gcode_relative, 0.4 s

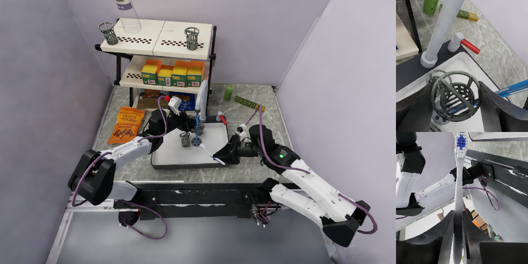R 126 -63 237, 26 84 -47, -29 -39 -87, 13. L 332 34 199, 63 -76 -15, -64 -62 45, 57. Camera -131 33 864, 51 -3 -86, -3 -100 2

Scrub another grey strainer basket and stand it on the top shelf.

T1 G91 G1 X0.0 Y0.0 Z0.0 A0.0 B0.0 C0.0 S0.0
T2 G91 G1 X37.1 Y41.4 Z89.4 A2.2 B-6.3 C7.1 S15.9
